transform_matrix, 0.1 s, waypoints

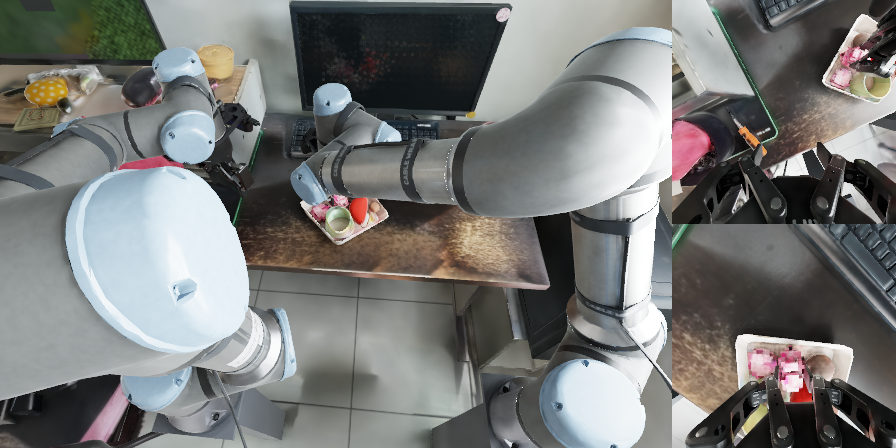R 491 90 41, 0 0 -100, 68 -74 0, 41. L 412 328 158, 0 0 -100, -43 -90 0, 84. Camera -102 11 790, 56 8 -83, 9 -100 -4
right matrix: 0.736 0.677 -0.003 0.491 0.677 -0.736 -0.001 0.090 -0.003 -0.001 -1.000 0.041; gripper: 0.041
left matrix: 0.901 -0.433 0.002 0.412 -0.433 -0.901 0.000 0.328 0.002 -0.001 -1.000 0.158; gripper: 0.084

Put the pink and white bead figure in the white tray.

right matrix: 0.737 0.676 -0.004 0.492 0.676 -0.737 -0.003 0.088 -0.005 -0.001 -1.000 0.038; gripper: 0.000
left matrix: 0.902 -0.433 0.003 0.412 -0.433 -0.902 0.001 0.328 0.002 -0.002 -1.000 0.157
